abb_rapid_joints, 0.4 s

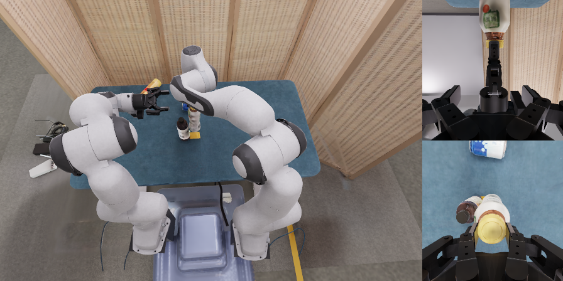R joints 15 9 18 -105 -2 114 -20, 513 68 301, 0 2 -100, 13 -99 -2, 37. L joints 3 6 22 -131 -79 77 -86, 490 186 355, 14 -99 1, 99 14 1, 85. Camera -162 -34 1205, 47 1 -88, 5 -100 2
T_ROB_R: MoveAbsJ [14.8,9.2,17.6,-105.4,-1.9,114.5,-19.5], vmax, fine, tool0;
T_ROB_R: g_MoveTo 37.1;
T_ROB_L: MoveAbsJ [2.8,5.7,22.0,-131.4,-79.3,76.8,-85.9], vmax, fine, tool0;
T_ROB_L: g_MoveTo 84.8;

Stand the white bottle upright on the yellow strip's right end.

T_ROB_R: MoveAbsJ [15.7,11.7,17.4,-111.5,-4.4,122.6,-16.7], vmax, fine, tool0;
T_ROB_R: g_MoveTo 0.1;
T_ROB_L: MoveAbsJ [3.1,8.7,22.1,-129.6,-78.4,75.7,-85.4], vmax, fine, tool0;
T_ROB_L: g_MoveTo 85.0;
